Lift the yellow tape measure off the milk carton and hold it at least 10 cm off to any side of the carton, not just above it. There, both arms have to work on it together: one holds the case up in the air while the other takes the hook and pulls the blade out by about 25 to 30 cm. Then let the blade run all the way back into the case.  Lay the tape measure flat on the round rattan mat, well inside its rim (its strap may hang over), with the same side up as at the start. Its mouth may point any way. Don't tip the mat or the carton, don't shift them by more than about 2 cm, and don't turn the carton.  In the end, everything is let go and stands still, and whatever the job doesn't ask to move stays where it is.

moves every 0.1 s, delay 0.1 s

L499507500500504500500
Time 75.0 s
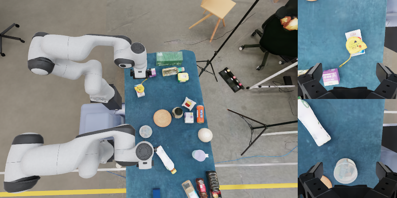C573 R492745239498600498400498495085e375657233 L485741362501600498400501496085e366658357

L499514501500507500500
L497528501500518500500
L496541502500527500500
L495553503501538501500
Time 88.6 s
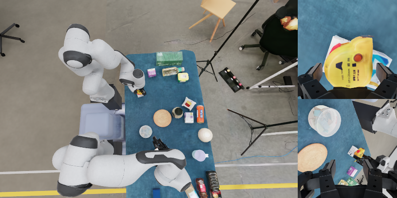C573 R511750256464564568434431530046e431653231 L480804361499600502440498580085e412650362

hold
hold
hold
L499499498
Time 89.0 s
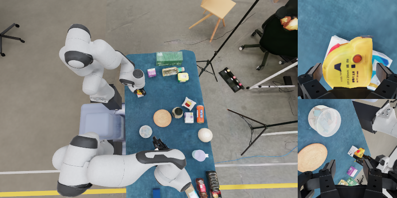C573 R511750256464564568434431530046e431653231 L480804361499600501440498580085e414650362

L499499498
L499499498
hold
hold
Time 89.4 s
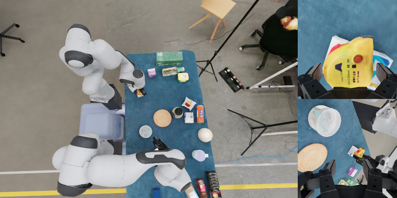C573 R511750256464564568434431530046e431653231 L480804361499600501440498580085e414650362

hold
L498499498
L497499497
L496498496
L495498495
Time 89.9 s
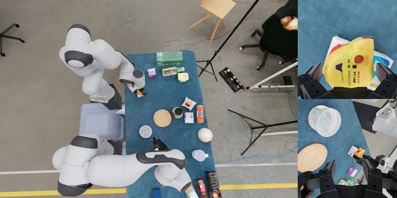C573 R511750256464564568435431530046e431653231 L480804360499600501440499580085e414650362

L495498495
L495498496
L495498497
L496498497
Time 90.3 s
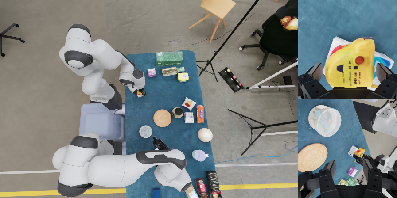C573 R511750256464564568434431530046e431653231 L480804360499600501440499580085e414650362

L496498497
L496498497
L496498497
L497497497
L498497498
L499497499
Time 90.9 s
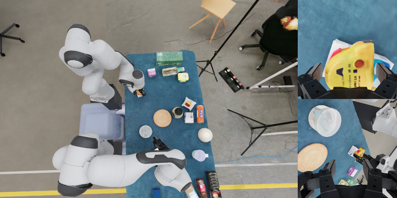C573 R511750256464564568434431530046e431653231 L479804359499600501440499580085e413650362

hold
hold
hold
L500501502
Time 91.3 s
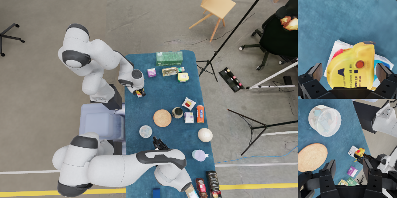C573 R511750256464564568434431530046e431653231 L479803359500600500440500580085e411650362

L500501502
L500501502
L500501502
L500501502
L500501502
L500501502
hold
L500501501501500501460
L500501500501500500460
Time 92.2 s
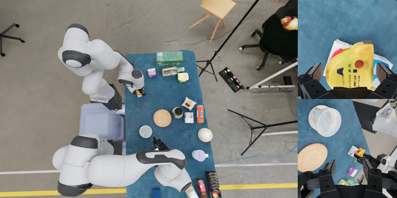C573 R511750256464564568434431530046e431653231 L479803359500600500439499579083e411650362

L501500500500500500460
L501500501500501500460
L501500501500501500460
L501500501500501500460
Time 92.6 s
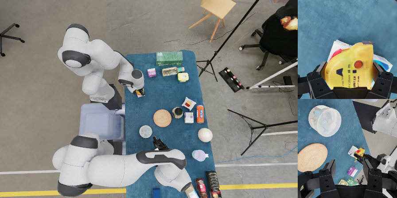C573 R511750256464564568434431530046e431653231 L479803359499600501439499579067e411650362

L501491500
L501483500
L501462500
L503441500
L507419498500498497490
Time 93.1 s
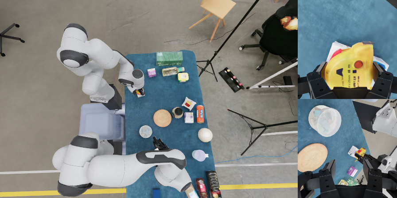C573 R511750256464564568434431530046e431653231 L478801359496600501439497579067e406650363

L509405496500495495490
R499500508502502502500 L514404489501487494490
R498501515504504504500 L518410482501480495490
R496503528509510511500 L526427471500473496490
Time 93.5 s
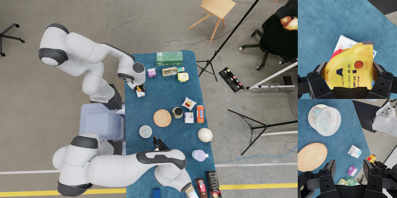C573 R512750257464563569435430530046e431653231 L481777358497600502433497574067e383653365

R493505539513515517500 L533442461499470498490
R491506546517520523500 L541460453498468499490
R490507548520522527500 L546473449498467501490
R490506548522524529500 L551486445498466502490
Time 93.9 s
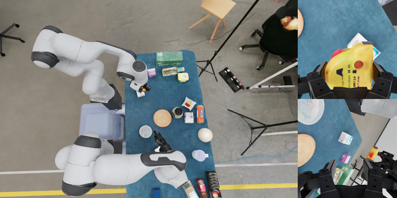C573 R512750268468546583450418526046e435654231 L488758349502600503414500551067e376654364

R490504548522525530500 L555495443497466503490
R490503547521524530500 L557500443497468503490
R489501547520522529500 L559501443497470503490
R489499546516517524500 L555501448496475502490
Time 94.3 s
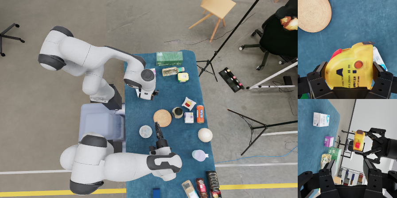C573 R512751283483516597480403512046e440656231 L500755334502600504402501519067e390651359

R488499545513513519500 L551500452496479502490
R489499540507507513500 L541500462496485502490
R489499535503503509500 L533499469496489501490
R491500523500501506500 L522498480497494501490
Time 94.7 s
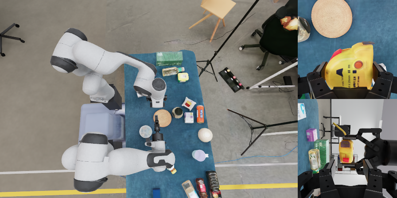C573 R511751295496499600496400499046e442656233 L513756322501600503400501499067e405650355

R493501513498500504500 L513497487497496501490
R494502506497500504500 L508496491498498501490
R494503503497501504500 L505496493
R494503503497501504500 L505496493
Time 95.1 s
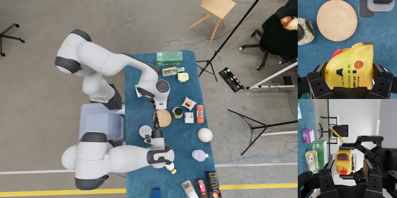C573 R511750298496497600497400497046e442656234 L516756320500600502400500496067e410650354

R494502503497500503500 L505497492
R494501504498500503500 L504497493
R494499504 L503499494
R495497502 L502501496
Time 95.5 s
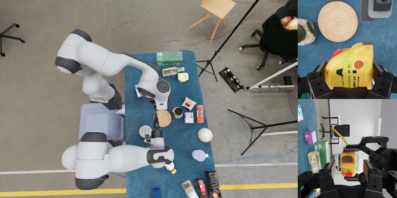C573 R510752299496499600500400499046e442656234 L516755318500600502400500495067e410650354

R497496500 L501502498
R499496499
R500497498
hold
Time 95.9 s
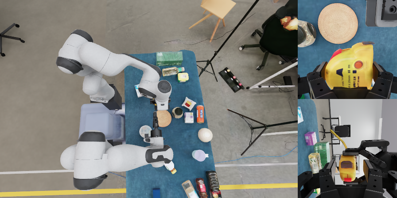C573 R509751300496500600501400500046e440656235 L517755318499600501400499494067e412650353

hold
hold
hold
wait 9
R502503506501500500486
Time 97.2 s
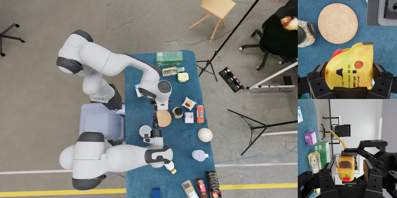C573 R509750299496500600501400500046e439655235 L517755317499600501400499494067e412650353

R504504512501500500486
R504505516501500500487
R504506519
R503505517
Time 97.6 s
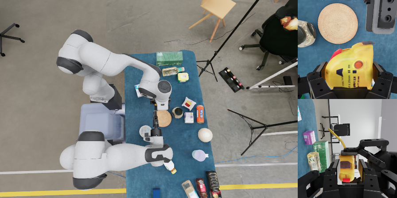C573 R510751302497499600502400499032e440655235 L517755317499600501400499494067e412650353

R503504514
R504503512
R504503512
R503503511
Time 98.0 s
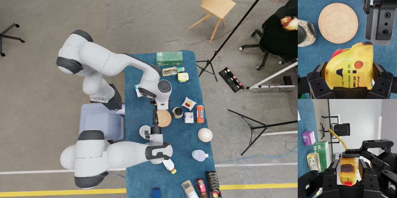C573 R510751305498499600502400499032e440656236 L517755318499600501400499494067e411650353

R503503510
R503502509 L498500498
R503502508 L498500498
R503502507 L498501499
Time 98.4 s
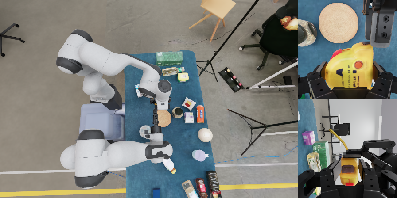C573 R510751306498499600502400499032e440656236 L517755318499600501400499494067e411650354

R503502506 L498501499
R503502506 L498501498
R503501505 L498501498
R503501502 L498501498
R504501499 L498500497
R506502499 L498500497
R508503498 L498500497
R510503501 L498500497
R512503503 L498500497
R510503506 L498500497
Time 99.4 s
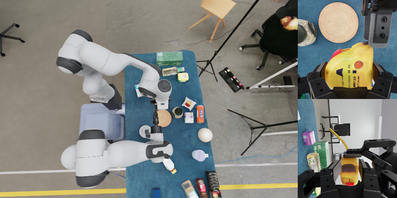C573 R510752306497499600502400499032e441656237 L517755318499600501400499494067e411650354

R509502509 L498501497
R507502508 L498501497
R507502508 L498501496
R506502507 L497501495
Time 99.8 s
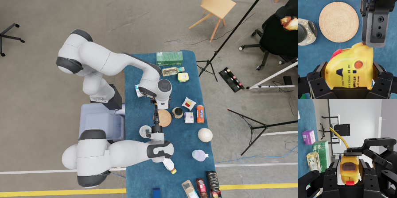C573 R511752307497499600502400499032e442656237 L518755319499600501400500494067e411650354

R506502507 L497501495
R506502507 L497501495
R506502507 L497501495
R506502507 L497501495
R506502507 L497501495
R506502507501500499468 L497501495
R506502507501500499468 L497501495
R506502507501500499469 L497501495
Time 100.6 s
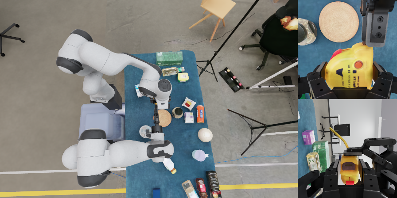C573 R511752307497499600502400499026e442656237 L518755319499600501400500494067e411650354

R505501508501499499479 L497501493
R505500507501499499479 L497500493
R505500508501499499479 L497500493
R505500502 L497500493
R506501496 L497500493
R506501484 L497500493
R507501471 L497500493
R507501454 L497500493
R509502440 L497500495
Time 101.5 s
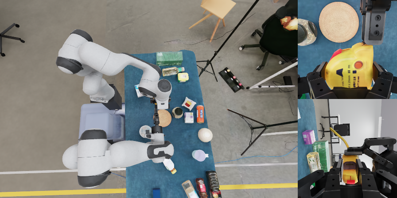C573 R511752305497499600502400499021e443657236 L517755318500600501400500495067e411650354

R510502426 L498501500
R511503418 L498501502
R512503413 L498501504
R512503410 L498501504
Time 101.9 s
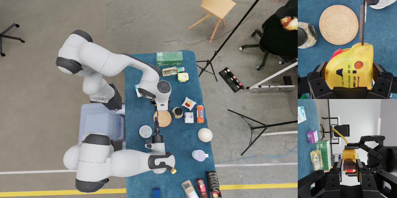C573 R512752288496498600501400498021e444657231 L517755317500600500400500495067e411650353

R511504410 L498501504
R511504410 L498501504
R510504414 L498501504
R510504419 L498501504
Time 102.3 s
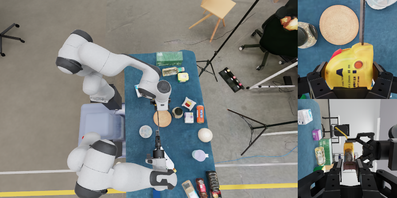C573 R513752265497498600501400498021e447660225 L517755317500600500400500495067e411650353

R508504428 L498501504
R507503435 L498501505
R505503448 L498501505
R503502457 L498501505
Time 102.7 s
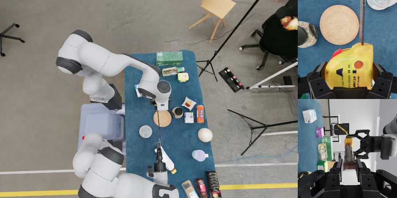C573 R515753247498498600501400498021e452663219 L517755317500600500400500493067e411650353

R501501470 L498501505
R500501479 L498501505
R498500484 L498501505
R498500486 L498501505500503501490
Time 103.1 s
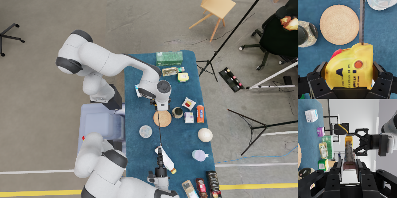C573 R516754241498498600501400498021e454665216 L517755317500600500400500492067e411650353

R497499487 L498501505500503501490
R497499487 L498501505500503501490
R497499488 L498501505500503501490
R497499491 L498501504500503501490
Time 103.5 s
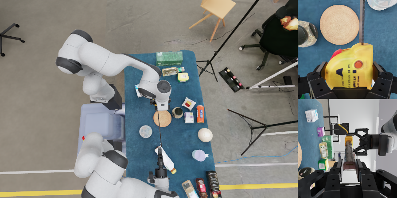C573 R516754239498498600501400498021e454666216 L517755317500600500400500492067e411650353

R497500495 L498501504
R498500499 L497501502
R498501502 L497501501
R499501503 L497501500
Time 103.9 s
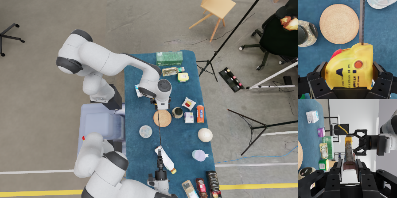C573 R515753237497498600501400498021e455666215 L518755318500600500400500494067e411650354

R500500503 L497501499
R501500503 L498501499
R501500503 L498500499
R501500503 L498500499
R501500512
R500500520
R499499540
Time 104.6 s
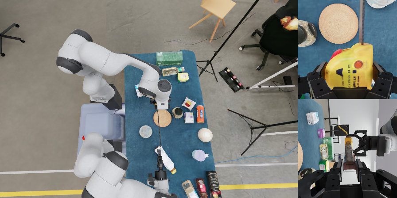C573 R515753238496498600501400498021e455666215 L517755318499600500400499494067e411650354

R499499557
R498498575499503500490
R498496587498505500490
R497494592498506499490 L500499498
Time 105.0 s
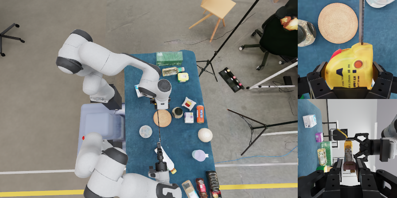C573 R515754252491496600502400496021e455665219 L517755318499600500400499494067e411650354

R496493593497507500490 L500499497
R497493587497507500490 L499499496
R498493580497507500490 L499499496
R500494569497508501490 L499499496
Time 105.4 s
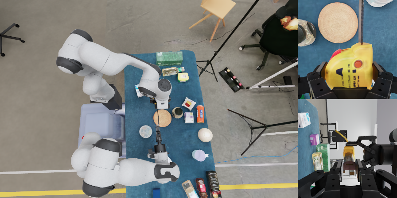C573 R513754279490496599501400496021e451661228 L517755319499600500400499495067e411650354

R502495559497508501490 L499499496
R504495548497508501490 L499499496
R505496539497508501490 L499499496
R506496528497508501490 L499499496501497500490
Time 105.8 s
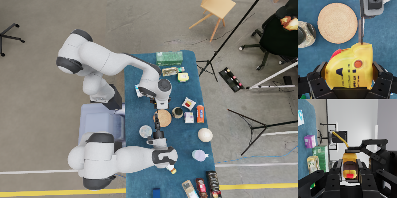C573 R511753299489496599500400496021e448659234 L517755319499600500400499498067e411650354

R507497519497509502490 L499499496501496500490
R508497509497509502490 L499499497501496500490
R509497501497509502490 L500499498501495500490
R509497499497509502490 L500499497500495500490
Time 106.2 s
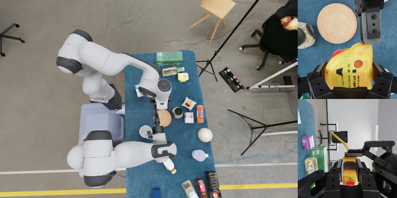C573 R511753306489496599500400496021e447659236 L517755319499600500400499499067e411650354

R509497499497508502490 L500499497500495500490
R509497499497508502490 L500499497500494500490
R509497499497508502490 L500499497500494500490
R509497499497508502490 L500499497500494500490
R509497499497508502490 L500499497500494500490
R509497499497508502530 L500499497500494500490
R509497500497508502530 L500499497500494500490
R509497500497508502530 L500499497500494500490
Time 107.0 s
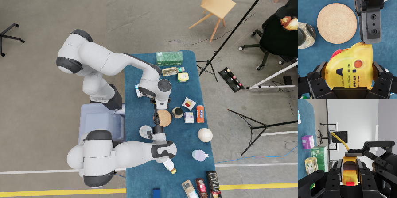C573 R511753306490496599500400496025e447659236 L517755319499600500400499500067e411650354

R505496500498507502521 L502498497500493499490
R498495493499504502508 L506498498500493498490
R493496486 L506498500500493498490
R493498468 L506499500500494498490
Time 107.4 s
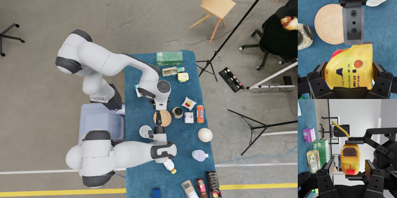C573 R515753305496498600501400498051e446658236 L515755318498600501400498499067e410650354

R495500451 L506499500500496498490
R495501431 L511507495500499499490
R493500418 L514514490500502499490
R493499416502497500500 L522529480500509500490
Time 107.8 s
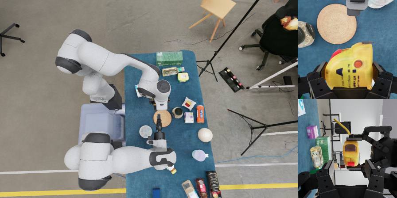C573 R516753293499500600501400500051e445658233 L516755317499600500400499495067e411650353

R495500420502497500500 L529545472500516500490
R496501433502496500500 L534562468501525501490
R496505444502495500500 L537572468502532502490
R495508460502494501500 L535581472502535502490
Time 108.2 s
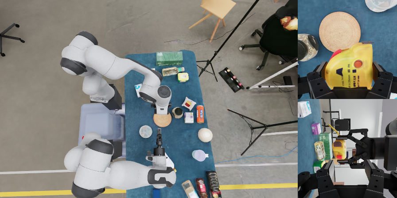C573 R516751269502500600500400500051e444658226 L520764310501600499400501508067e419652352

R495510470502493501500 L532586476502536502490
R494510481502493502500 L525589484502528502490
R493510488502494502500 L519589491502520502490
R492509492502494501500 L514580495501513501490
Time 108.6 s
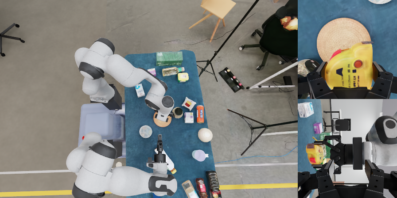C573 R517751261502500600500400500051e446659224 L526787304500600499407500536067e438658348

R491508493502494501500 L512570498501509500490
R491507494502494501500 L512553500502506500490
R491507494502494501500 L511540500502505500490
R494506494502496501500 L511530499503505499490
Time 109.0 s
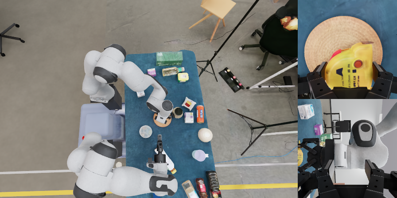C573 R516752261500500600501400500051e447660223 L526806304498600498409499541067e450666346

R497506494 L511525499502505499490
R498504496 L510520499502504499490
R499501499 L509516500502504499490
L509514501503504499490
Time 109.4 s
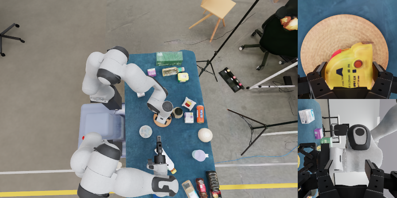C573 R515754259497498600503400498051e450661222 L527810303498600498409499542067e453668346

R499497502 L508512501503504499490
R499497502 L508512500503503499490
R499498502 L508512500502503499490
R499498502 L507512499
